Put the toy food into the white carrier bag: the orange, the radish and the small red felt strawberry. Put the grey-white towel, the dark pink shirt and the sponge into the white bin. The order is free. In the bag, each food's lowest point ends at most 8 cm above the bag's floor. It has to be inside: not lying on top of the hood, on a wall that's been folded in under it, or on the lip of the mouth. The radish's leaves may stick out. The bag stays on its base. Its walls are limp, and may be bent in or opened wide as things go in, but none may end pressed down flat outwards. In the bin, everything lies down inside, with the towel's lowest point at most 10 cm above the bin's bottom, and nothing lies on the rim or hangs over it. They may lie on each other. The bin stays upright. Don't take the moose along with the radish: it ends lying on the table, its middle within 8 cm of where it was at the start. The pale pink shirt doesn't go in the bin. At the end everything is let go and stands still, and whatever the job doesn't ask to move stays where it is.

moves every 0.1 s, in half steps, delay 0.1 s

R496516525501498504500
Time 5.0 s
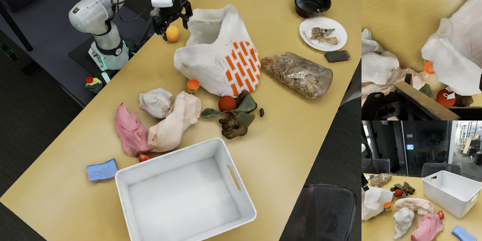C563 R502691435513599491582494558088e392625508

R493532550502494506500
R489546574503492509500
R489538568503494508500
R486538573503496508500
R482538579503496508500
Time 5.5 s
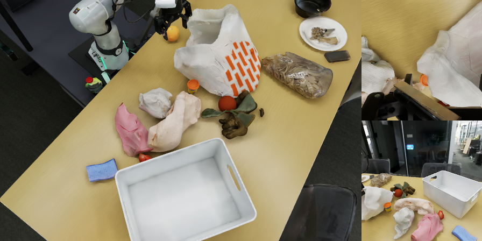C563 R501698444509599492579498562088e390626508

R481544588503494509500
R484534572502496506500
R482536573500496506500
R481538575503498508500
R480544586503496509500
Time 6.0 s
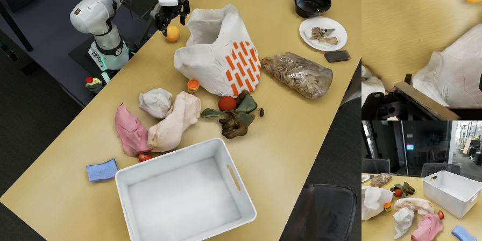C563 R499706456504600494575501566088e387628509

R483534570503498508500
R486538571501498508500
R486540573503496508500
R486548584503496509500
R488538566503498508500
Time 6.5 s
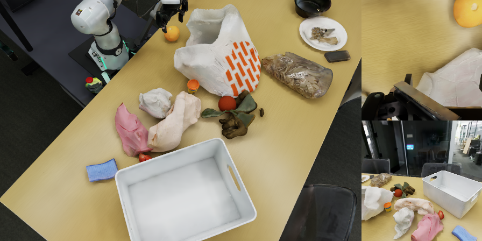C563 R497714469498600496572504569088e385629508

R492542567501498508500
R498546571503496509500
R500552577503496509500
R504546564503496508500
R508542557502498506500
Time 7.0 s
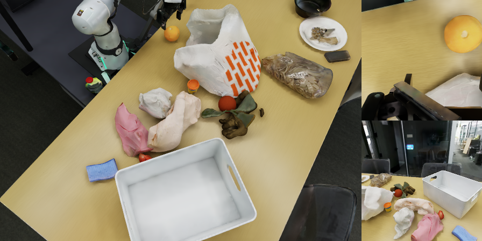C563 R495721481492600497568508573088e386628507

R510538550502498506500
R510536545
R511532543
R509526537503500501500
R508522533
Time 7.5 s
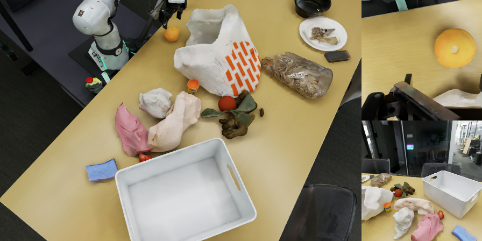C563 R496727487489599497566510574088e389625505

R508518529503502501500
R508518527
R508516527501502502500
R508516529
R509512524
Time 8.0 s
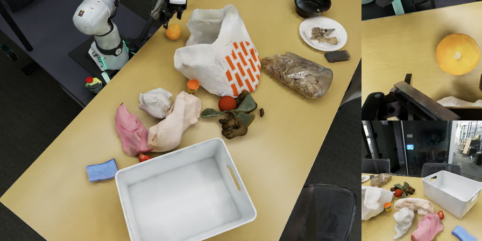C563 R496730490487599497565510575088e391624504

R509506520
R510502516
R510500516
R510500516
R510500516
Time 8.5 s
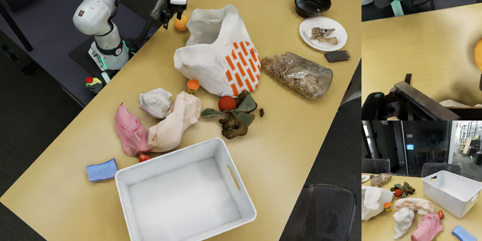C563 R496731491487599497565511575088e392624503

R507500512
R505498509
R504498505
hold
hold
